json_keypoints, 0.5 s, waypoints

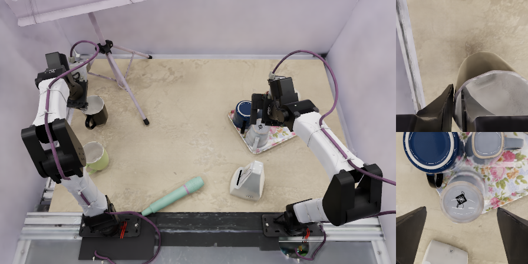R 333 -223 145, 57 5 -82, -2 -100 -8, 86. L 400 431 129, 42 5 -91, -2 -100 -7, 7. Camera -152 18 966, 47 -1 -88, 0 -100 0
{"right": {"points": [264.6, -229.0, 243.8, 333.7, -169.7, 149.2, 331.7, -275.7, 141.1]}, "left": {"points": [349.5, 424.6, 238.0, 399.8, 417.3, 128.5, 400.4, 443.9, 130.2]}}

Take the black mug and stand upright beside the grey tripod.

{"right": {"points": [262.1, -233.0, 244.4, 329.0, -175.6, 147.1, 327.7, -281.9, 141.8]}, "left": {"points": [339.5, 424.4, 231.2, 383.3, 416.7, 119.3, 383.6, 436.7, 119.8]}}
